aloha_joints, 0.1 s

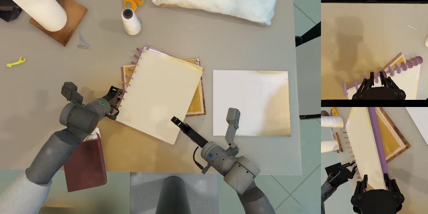R joints -25 15 -19 -119 96 27 -38, 317 -21 49, 52 59 -62, -40 -47 -79, 45. L joints -13 40 33 -106 -130 -13 70, 412 183 21, 36 -15 -92, 85 -35 39, 17. Camera 295 -4 861, 9 5 -99, 0 -100 -5
[-0.223, 0.692, 0.571, -1.851, -2.263, -0.231, 1.221, 0.23, -0.438, 0.264, -0.323, -2.069, 1.670, 0.473, -0.664, 0.63]

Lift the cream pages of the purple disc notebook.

[-0.223, 0.692, 0.571, -1.851, -2.264, -0.230, 1.221, 0.22, -0.501, 0.312, -0.296, -2.011, 1.634, 0.488, -0.363, 0.62]
